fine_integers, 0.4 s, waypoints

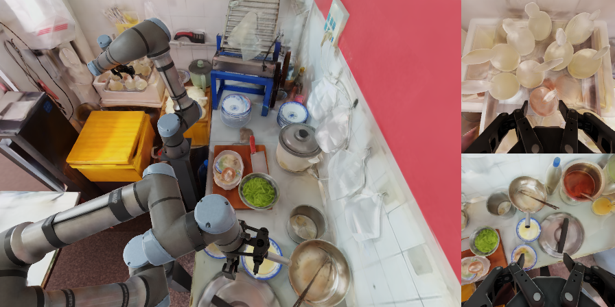R 350 -347 350, 20 -5 -98, -26 -96 0, 87. L -384 820 122, -1 26 -97, 100 3 0, 72. Camera 321 -504 1091, 0 58 -81, 100 1 0
35045,-34740,35007,30726,-4129,3238,8687,-38439,82022,12158,-20492,-21109,-2722,7151

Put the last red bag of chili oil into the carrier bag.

35070,-34763,35032,30716,-4106,3218,8727,-38439,82022,10758,-20493,-21162,-2685,6710
